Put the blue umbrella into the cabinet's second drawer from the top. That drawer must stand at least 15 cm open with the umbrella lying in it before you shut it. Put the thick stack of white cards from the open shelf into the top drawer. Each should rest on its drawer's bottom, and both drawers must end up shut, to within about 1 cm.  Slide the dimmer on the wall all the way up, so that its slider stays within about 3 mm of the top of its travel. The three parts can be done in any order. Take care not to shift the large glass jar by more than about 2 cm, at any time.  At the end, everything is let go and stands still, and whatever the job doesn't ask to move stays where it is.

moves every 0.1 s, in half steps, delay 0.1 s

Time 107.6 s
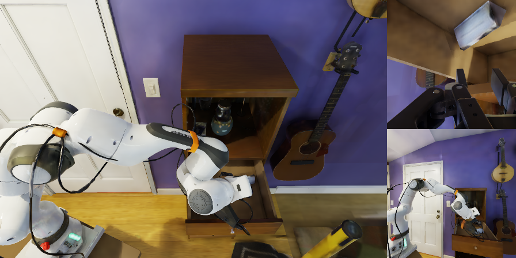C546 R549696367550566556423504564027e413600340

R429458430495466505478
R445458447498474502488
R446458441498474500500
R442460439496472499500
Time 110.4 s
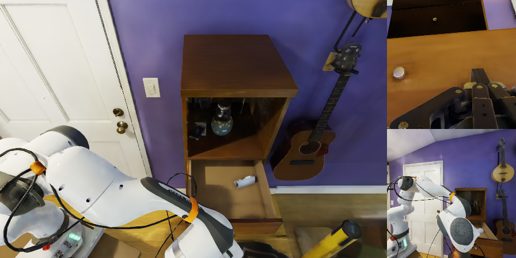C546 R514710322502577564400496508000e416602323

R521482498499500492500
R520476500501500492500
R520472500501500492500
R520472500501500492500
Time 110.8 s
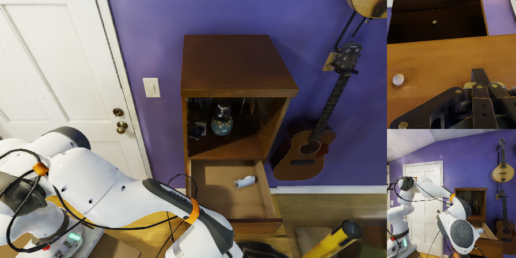C546 R514712321502577564400496508000e417603323

R520472500501500492500
R518474499501500494500
R513478498
R504486499
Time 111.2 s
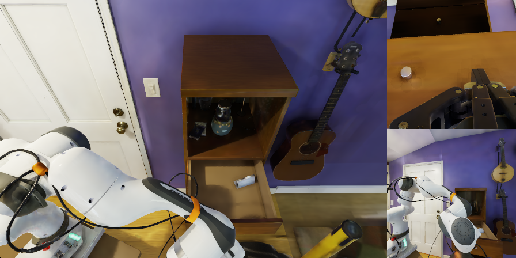C546 R516710321503577564400499507000e417603323

R498492500
R494496501
R493496503
R493498503
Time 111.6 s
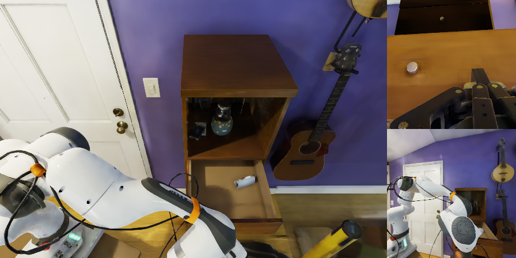C546 R517709321505577564400500507000e416603322

R493498503
R493500503
R493500503
R493500503
R493500503
R496500501
hold
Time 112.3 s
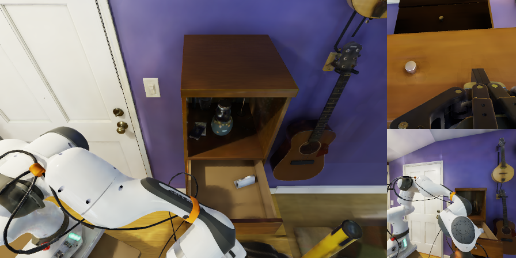C546 R517709321504577564400500507000e416602322

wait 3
R498500520
R499500540
R500500567
R503500586
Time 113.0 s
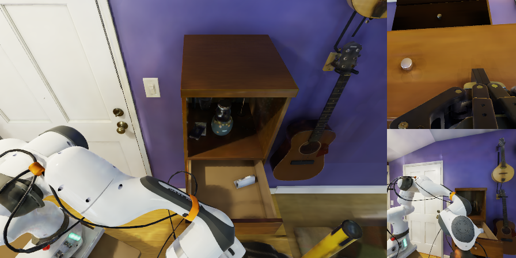C546 R516709324503576565400499507000e416602323

R504502580
R504500592
R504500600
R505500596
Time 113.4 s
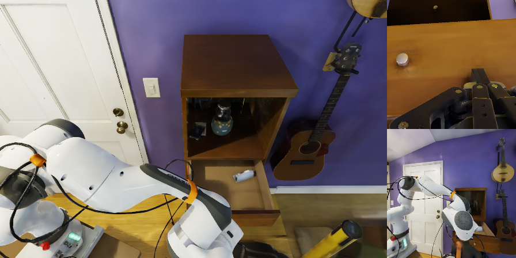C546 R516709335502577564400498506000e414600326

R504500600
R504500602
R505500594501506496500
R504500598501506496500
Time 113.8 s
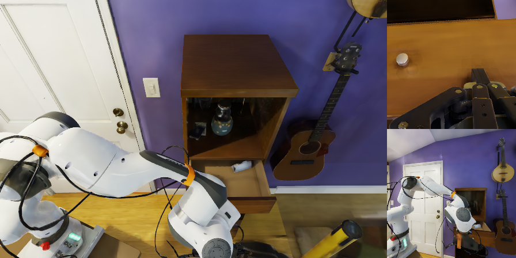C546 R515709348502577564400498506000e412599330

R504500600
R505500594
R504500598
R504500600
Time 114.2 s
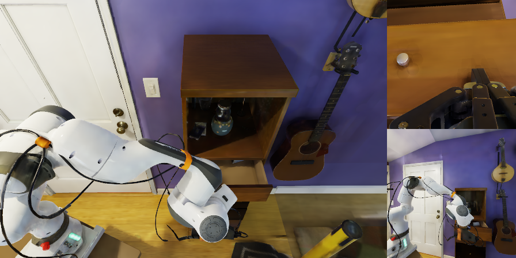C546 R515709361503577564400499506000e411597334

R505500594
R505498594
R504498590
R505498582
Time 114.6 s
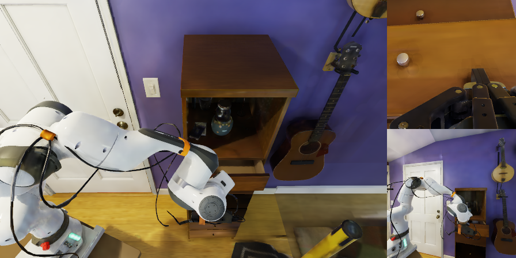C546 R515709374503577564400499506000e410597338

R505498564
R506500554
R506500546
R507500542
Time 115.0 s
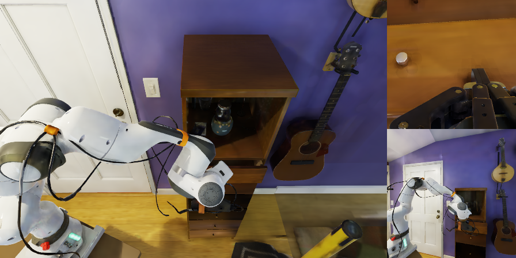C546 R515709383503577564400499506000e410597340

R508500534
R508502532
R509502530
R508502532
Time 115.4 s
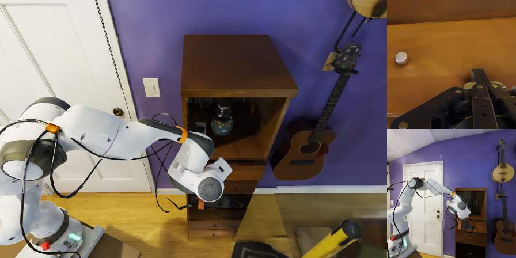C546 R515708386503577564400499506000e410597341

R508502534
R508502536
R508502532
R509502526
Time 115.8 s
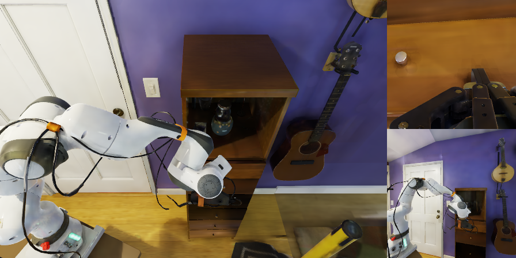C546 R515708389504577564400499507000e410597342

R511502520
R511504516
R512504514
R512504514
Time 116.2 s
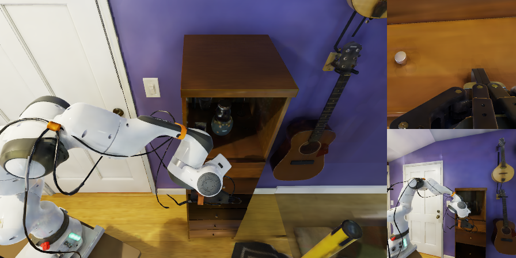C546 R515708390504577564400499507000e409597342

R510504512
R508504510
R507506505
R506506503
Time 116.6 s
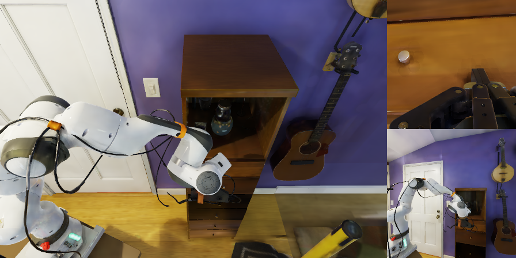C546 R515708391505577564400500508000e409597343

R504506503
R504504503
R503504505
R501504504
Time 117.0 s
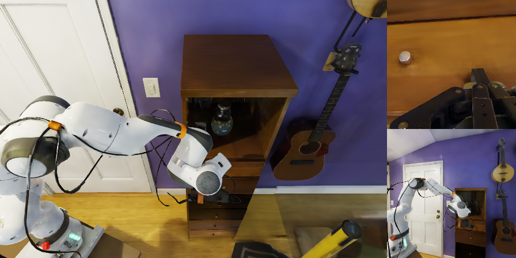C546 R516708391506577564400500509000e409597343

R501502504
R501502504
R501500504
R501500504
R501500504
R501500504
R501500504
R501500504
R501500504
R486490479
R471480456
R455470433
R430460424498498502500
R407450420
